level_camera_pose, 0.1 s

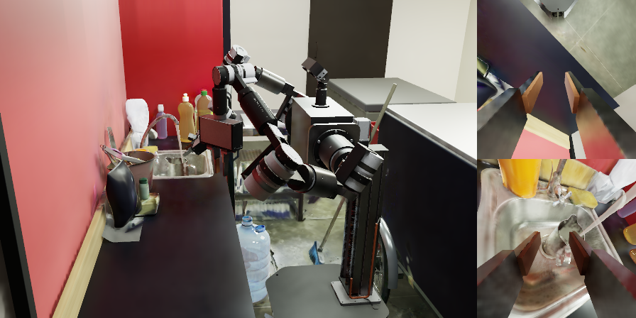R -235 686 1986, -69 63 36, 15 -36 92, 35. L -53 523 1332, 1 100 0, 74 -1 -67, 28. Camera 774, 0 34 94, 100 0 0
R441671747431563536515464592035 L487631583501600500574499433028

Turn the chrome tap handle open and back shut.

R436669742432562539508453588034
